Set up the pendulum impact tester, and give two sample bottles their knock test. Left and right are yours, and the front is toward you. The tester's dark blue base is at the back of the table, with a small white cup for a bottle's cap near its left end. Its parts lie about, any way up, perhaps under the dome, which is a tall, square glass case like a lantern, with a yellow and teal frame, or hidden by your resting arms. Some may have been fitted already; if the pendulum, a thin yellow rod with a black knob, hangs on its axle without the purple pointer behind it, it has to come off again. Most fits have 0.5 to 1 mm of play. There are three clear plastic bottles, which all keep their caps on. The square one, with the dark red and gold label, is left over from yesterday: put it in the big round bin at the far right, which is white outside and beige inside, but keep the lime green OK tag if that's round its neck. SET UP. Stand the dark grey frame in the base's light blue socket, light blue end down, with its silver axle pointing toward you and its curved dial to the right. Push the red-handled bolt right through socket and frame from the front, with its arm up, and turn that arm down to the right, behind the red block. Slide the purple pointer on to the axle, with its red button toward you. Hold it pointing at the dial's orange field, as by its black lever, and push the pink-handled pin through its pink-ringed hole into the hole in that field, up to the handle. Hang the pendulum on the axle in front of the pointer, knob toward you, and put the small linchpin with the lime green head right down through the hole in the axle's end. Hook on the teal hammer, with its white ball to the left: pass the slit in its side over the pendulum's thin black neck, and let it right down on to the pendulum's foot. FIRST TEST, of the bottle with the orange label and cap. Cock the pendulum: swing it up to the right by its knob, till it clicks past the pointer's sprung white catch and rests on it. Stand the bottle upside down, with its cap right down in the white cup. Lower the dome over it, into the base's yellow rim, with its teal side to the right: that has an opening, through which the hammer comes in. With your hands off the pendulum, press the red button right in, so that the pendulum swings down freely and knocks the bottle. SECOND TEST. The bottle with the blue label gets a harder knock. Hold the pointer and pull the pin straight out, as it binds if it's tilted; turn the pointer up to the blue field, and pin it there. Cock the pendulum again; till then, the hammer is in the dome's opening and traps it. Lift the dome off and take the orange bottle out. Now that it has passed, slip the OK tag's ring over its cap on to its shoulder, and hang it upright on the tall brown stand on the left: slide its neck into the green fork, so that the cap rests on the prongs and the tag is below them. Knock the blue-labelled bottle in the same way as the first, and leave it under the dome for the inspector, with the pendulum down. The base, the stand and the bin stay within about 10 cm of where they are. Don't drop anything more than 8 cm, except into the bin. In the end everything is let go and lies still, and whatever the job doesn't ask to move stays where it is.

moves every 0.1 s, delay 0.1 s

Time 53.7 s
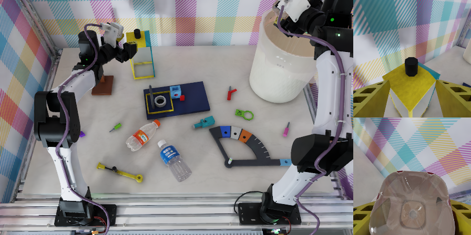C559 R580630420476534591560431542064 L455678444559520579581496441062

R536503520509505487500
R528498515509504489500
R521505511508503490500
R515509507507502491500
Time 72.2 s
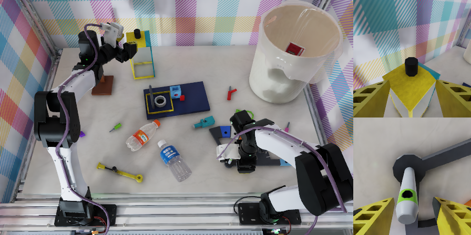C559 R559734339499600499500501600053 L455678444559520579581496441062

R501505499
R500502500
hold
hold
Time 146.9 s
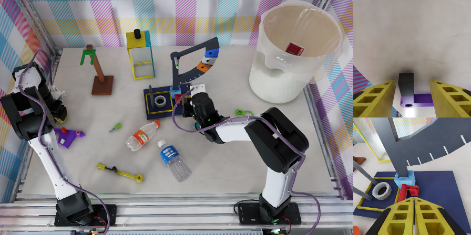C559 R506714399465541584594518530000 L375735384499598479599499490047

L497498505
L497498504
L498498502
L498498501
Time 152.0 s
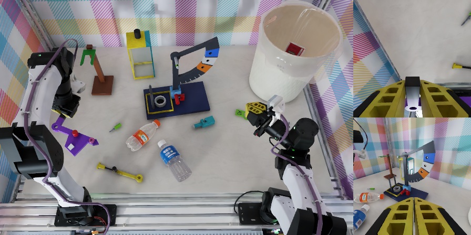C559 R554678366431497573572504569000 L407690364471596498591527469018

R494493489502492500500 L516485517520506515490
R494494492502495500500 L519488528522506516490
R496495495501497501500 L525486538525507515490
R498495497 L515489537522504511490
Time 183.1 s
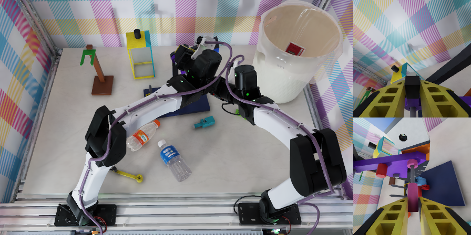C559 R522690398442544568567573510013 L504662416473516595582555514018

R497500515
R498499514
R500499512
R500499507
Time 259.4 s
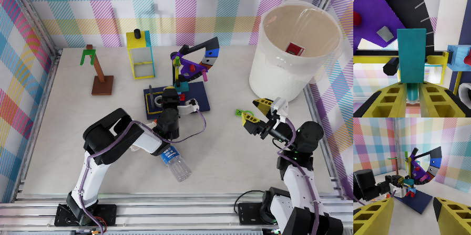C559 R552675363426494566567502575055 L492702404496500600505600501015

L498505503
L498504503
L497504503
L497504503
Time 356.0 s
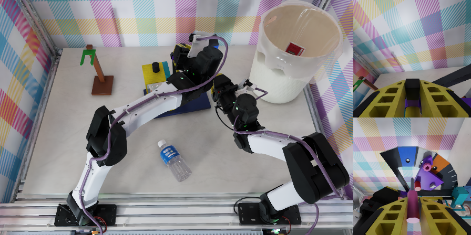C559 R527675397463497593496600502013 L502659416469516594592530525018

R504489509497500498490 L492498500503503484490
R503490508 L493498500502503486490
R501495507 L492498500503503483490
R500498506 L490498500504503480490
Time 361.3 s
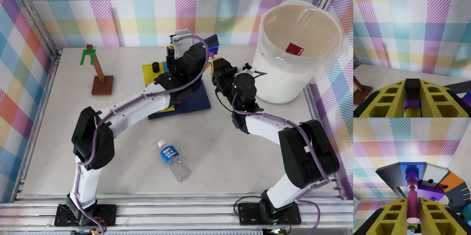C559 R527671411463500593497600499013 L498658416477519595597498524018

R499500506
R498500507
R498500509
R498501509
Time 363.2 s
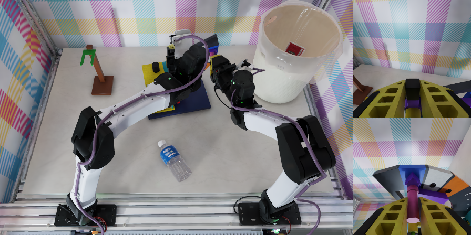C559 R526671414463500593497600499025 L498658416477519596597498524027

R500501504499501500537 L500500500500500500539
R501503500499501500511 L499500500500500500512
R501504499499501500506 L499500500500500500505
R501504499
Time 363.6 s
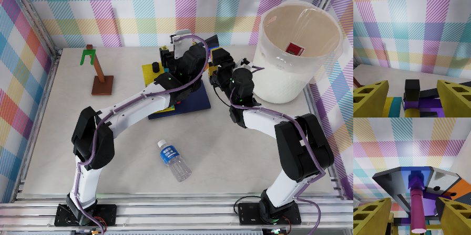C559 R526670415463499593497600500062 L498658416478519596597498523066

R501504499
R501504499
R501504499
R501504499
R501504499
R501504499
R501504499
R501504499
R501503499
hold
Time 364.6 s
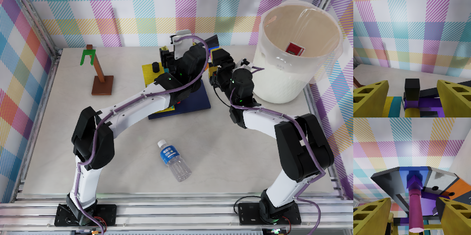C559 R526671415463500593497600499062 L498659416478519596597498523066

hold
hold
L499498499
hold
hold
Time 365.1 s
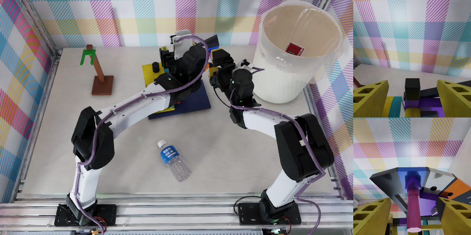C559 R526671415464500593497600499062 L498659416478519596597498523066

hold
hold
hold
hold
R503500492 L502499493500500500472
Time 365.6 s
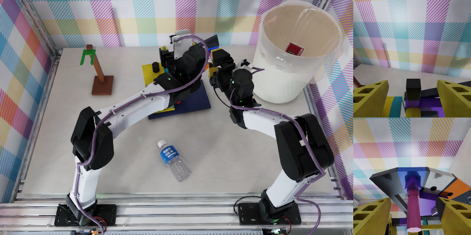C559 R526671415464500593497600499062 L498658416478519596597498523066

R507500484 L504498485500500500472
R512497473 L506495475500499500485
R515484465504500501500 L508493466
R515476464510498496500 L506498457502498495500
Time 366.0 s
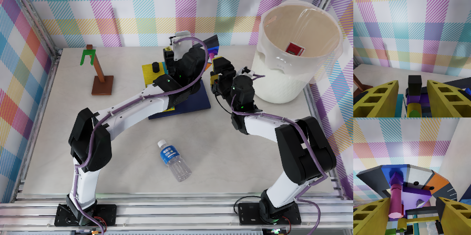C559 R529677408464505593499600494062 L499656411479518596598496522038

R515478466513497491500 L499507453502496491500
R511483477513497489500 L493511465502495492500
R508485480515495485500 L488513469505494487500
R505483480518493482500 L484517468507493483500
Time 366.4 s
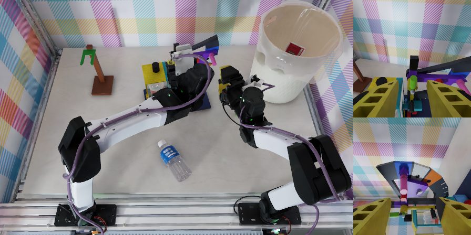C559 R534677400464503593507600500062 L500658398481518596597489521038

R502482483516493485500 L488513475506494485500
R502479482518492484500 L489508474509494481500
R502478480520491482500 L487509473510494477500
R501480482518492485500 L487510477508495482500
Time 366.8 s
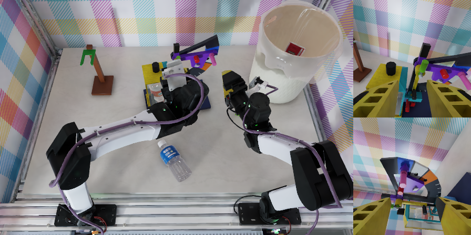C559 R537677395461499592521597510062 L495664389480516597594474523038

R501481480519492483500 L488510478509495480500
R500480478521491480500 L488512479510495477500
R504482474522491477500 L487519477510494475500
R504481473523491476500 L489519479510495473500
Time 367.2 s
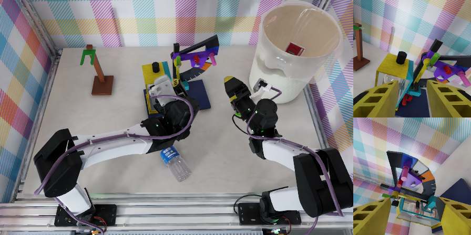C559 R540678390456496590536591522062 L490669382481513597587456523038

R503482473524490475500 L493517485510495472500
R502485473524489475500 L495517489510495471500
R502487473523489474500 L501516495510495471500
R501487472523489474500 L506517499510496472500
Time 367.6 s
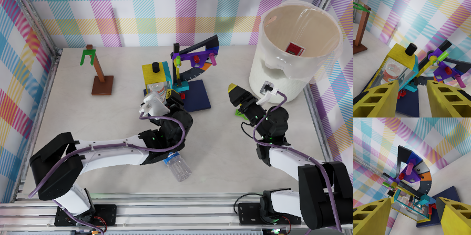C559 R544677384450492586552577537062 L488674378481510598571433520038

R500486471523489474500 L513521506510496473500
R500490471522489473500 L520529512508496475500
R500494471521489473500 L525536519507497477500
R500499471519489473500 L528533525508497476500
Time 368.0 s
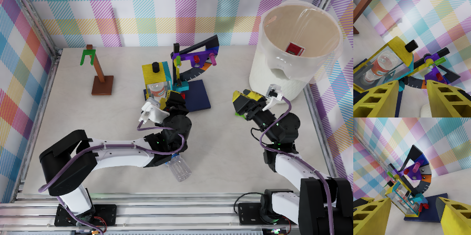C559 R548674377443487581565553554062 L492680380481506598551415515038

R497502478513490480500 L523520520507498481500
R497504479511490480500 L521519523507498480500
R498506478511490479500 L520522526507498479500
R499505481509492483500 L518523524505499484500
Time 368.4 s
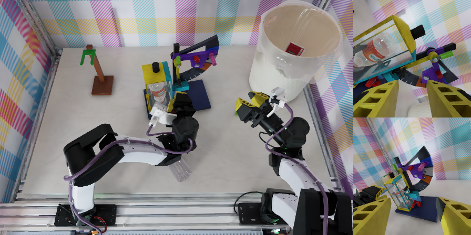C559 R550674372437488576570533564062 L498684386480502598531405508038

R498506481509492484500 L515529524504500487500
R497508483507492485500 L513527523504500488500
R499508483506493486500 L514525525504501488500
R498506484506493487500 L513526523503501491500
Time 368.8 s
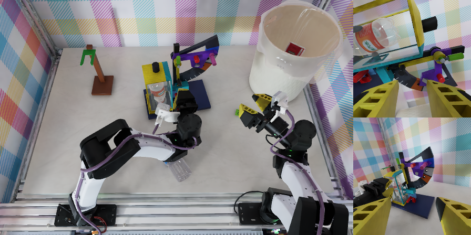C559 R552674368433489573571517568062 L501688391478500598517401504038

R497506486504493490500 L510522520502502495500
R496507489502494492500 L508519519501502497500
R496506490501495493500 L506518518
R497505491501495494500 L506518517
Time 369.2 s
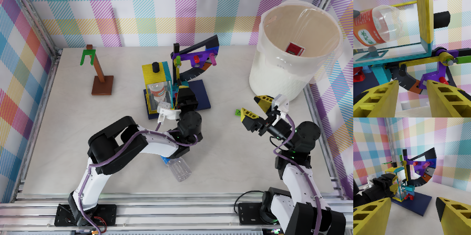C559 R552675366430491571570508571062 L501689395478498598510400500038

R498504492501496494500 L507520516
R499504492501496495500 L507521516498502502500
R498503492501496495500 L507522516498502502500
R497502493501496496500 L507522513498502503500
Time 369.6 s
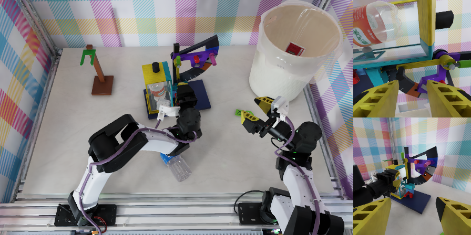C559 R553676365429493570570504571062 L501689398478498598508400499038

R496502494500496497500 L508522511497502503500
R497501495500497498500 L508522508497502503500
R497501496500497499500 L508521508497501503500
R497501496500497499500 L508522508497501504500
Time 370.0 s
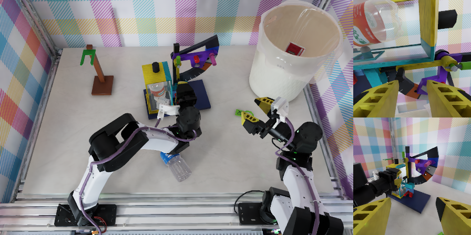C559 R553676364428493569569502572062 L501689399478498598507400499038

R498501496 L507522508497501505500
R499501497 L505521506497501505500
R499500499 L502515504497501504500
L501506502
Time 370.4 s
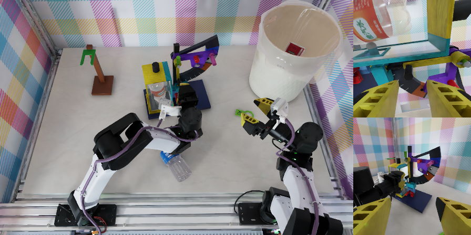C559 R552676363427494568568501574062 L502694400479499598510400501038

L501501501
hold
hold
hold
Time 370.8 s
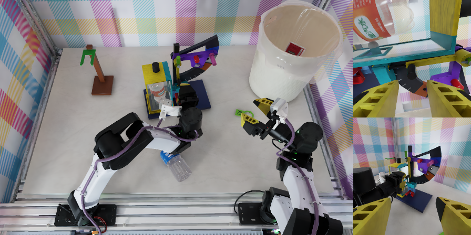C559 R552676363427494568568502574062 L503695401480499598511401502038

hold
hold
hold
hold
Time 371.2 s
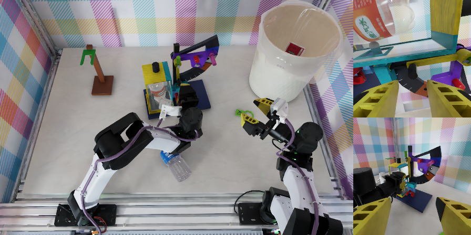C559 R552676363427494568568502574062 L503695401480500598511401502038

L498499504
L497499509
L497499509
L497500510
L498503508
L499504508
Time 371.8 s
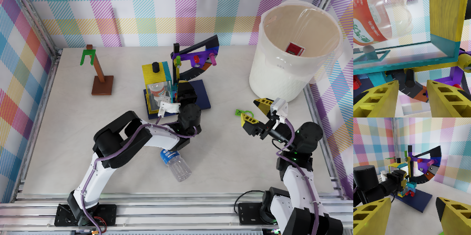C559 R552676363427494568568502574062 L501694404479499598510401501038

L499504509
L499505509
L499506509
L500506507
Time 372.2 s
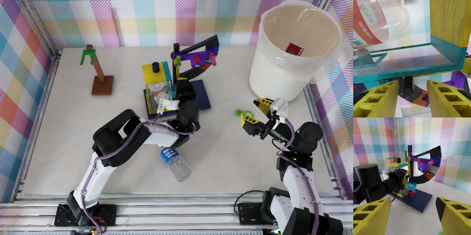C559 R552676363427494568568502574062 L500693407479499598510400501038

L501506504
L502506502
L502506501
L502506501
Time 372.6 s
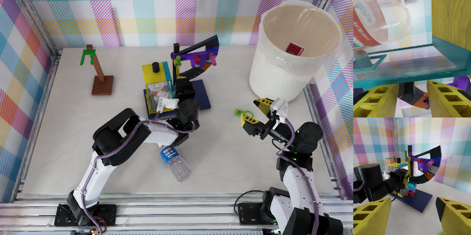C559 R552676363427494568568502574062 L500694408479499598510401501038

L501505501
L501504500
L500502500
hold
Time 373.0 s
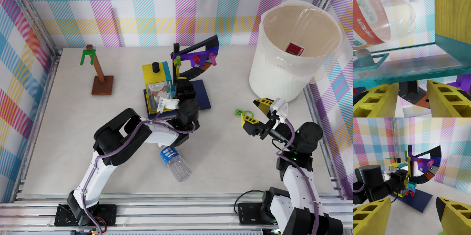C559 R552676363427494568568502574062 L500695408480500598511401502038

hold
L500501500500499501492
L500500500500499500492
L500500500500499500484
L499499500500499500484
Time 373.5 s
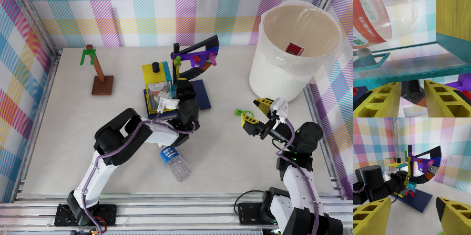C559 R552676363427494568568502574062 L501695408480500598511401502025

L499498499501499500485
L499499499500499500488
L498500499500499500490
L499500499500500500490
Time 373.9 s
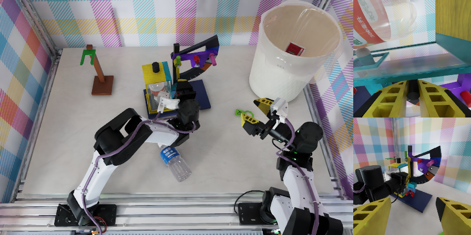C559 R552676363427494568568502574062 L501695408480500598511401502014

L499500499500500500494
L499500499500500500494
L499500499500500500494
hold
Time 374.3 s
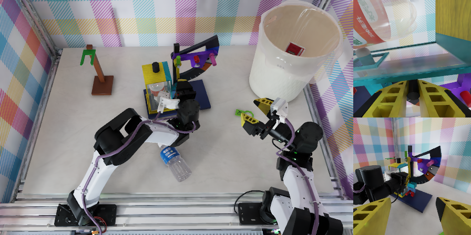C559 R552676363427494568568502574062 L501695408480500598511401502014

L509498501501500497490
L518497503502500494490
L528492505502500492490
L531489507502500491490
L533485504502501491490
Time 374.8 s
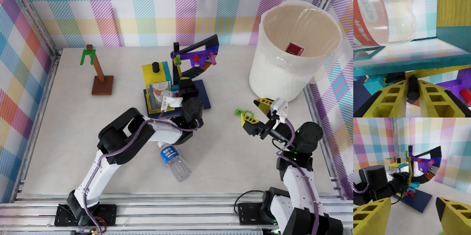C559 R552676363427494568568502574062 L506694411479499598505400500014

L532481504502500490490
L529477503502500490490
L528473503502500489490
L523470502502501489490
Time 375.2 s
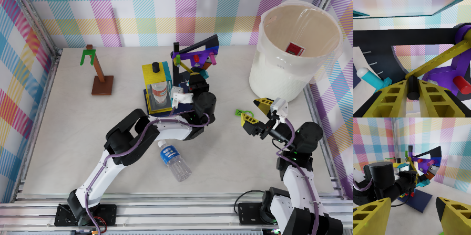C559 R552676363427494568568502574062 L515689413479499598497400499014

L520469501502500489490
L517467500503501489490
L519461501505503488490
L519461501506505489490
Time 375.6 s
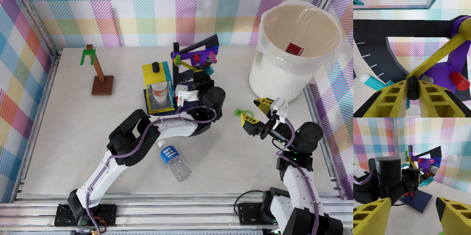C559 R552676363427494568568502574062 L516688413472503596496400502014

L519461501507507488490
L519461501508508488490
L519461501508508488490
L519461501508509488490
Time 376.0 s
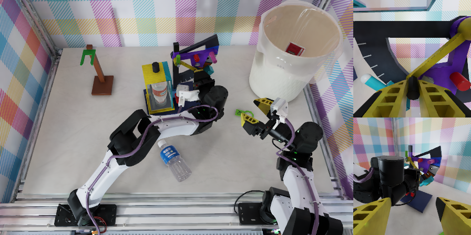C559 R552676363427494568568502574062 L516688413471503596496400502014

L519461501508509488490
L519461501508509488490
L519461501508509488490
L519461501508509488490
L519461501508509488490
L519461501508509488490
L519461501508509488490
L519461501508509488490
L500500500500500500490
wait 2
L503499498
L504499496501505500490
L503499495502508501490
L504496496503509501490
L508491497502511501490
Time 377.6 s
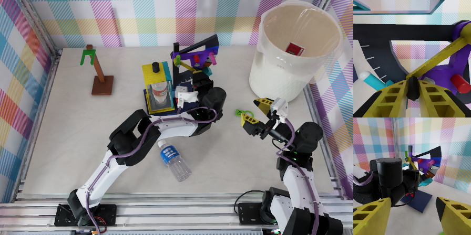C559 R552676363427494568568502574062 L513690412470502595496400501014

L517481499502511499490
L521475500502510498490
L524469501502510496490
L526464501503510495490
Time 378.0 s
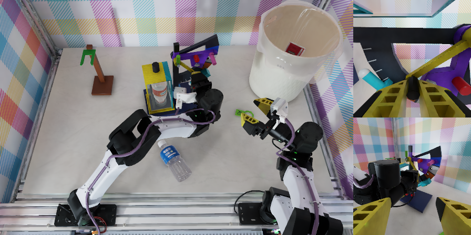C559 R552676363427494568568502574062 L515689413473501596495400500014

L524462501503508493490
L522459502504508491490
L522460502505508490490
L521460502507509488490
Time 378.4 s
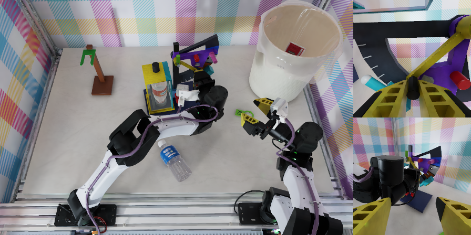C559 R552676363427494568568502574062 L516688413471504596499400504014

L521460502508510488490
L521460502508510487490
L521460502508510487490
L522460502508510488490
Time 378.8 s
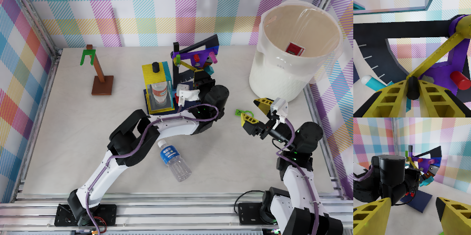C559 R552676363427494568568502574062 L516688413471504596499400504014

L521460502508510488490
L521460502508510488490
L521460502508510488490
L521460502508510488490
L522460502508510488490
L521460502508510488490
L521460502508510488490
L500500500500500500490
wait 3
L500500499501503500490
L499501498502505500490
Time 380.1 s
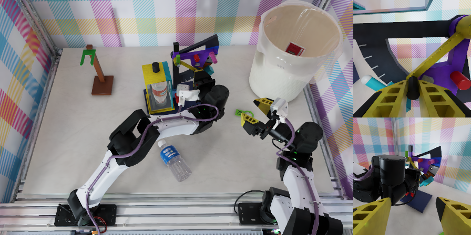C559 R552676363427494568568502574062 L516688413471504596499400504014

L498503496503508500490
L499501496503511501490
L502498495502511502490
L507495495501512503490
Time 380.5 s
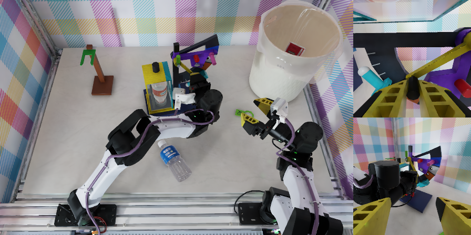C559 R552676363427494568568502574062 L511692412471502596498400501014

L510492496501511502490
L511492497500510502490
L511492497500509502490
L511492497500508502490
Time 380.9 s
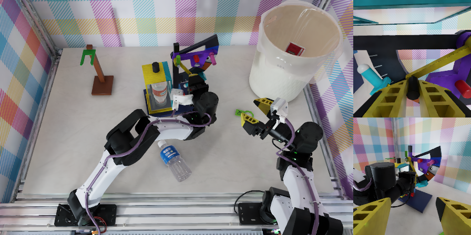C559 R552676363427494568568502574062 L511692411473501596498400500014

L511492497500508502490
L510492498500508502490
L510493498500507502490
L509494498500506501490
